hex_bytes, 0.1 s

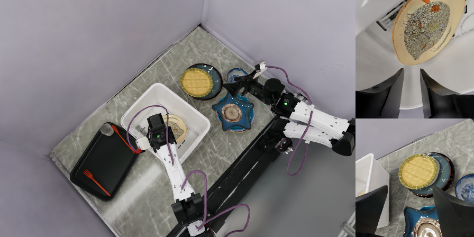R 247 886 459, -70 19 69, 69 41 60, 86. L -37 970 217, -5 98 17, -34 -18 92, 31. Camera 1119, 0 95 30, 100 0 0

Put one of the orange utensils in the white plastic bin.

8008008008008008000008027FE7F08047FB7F4A03
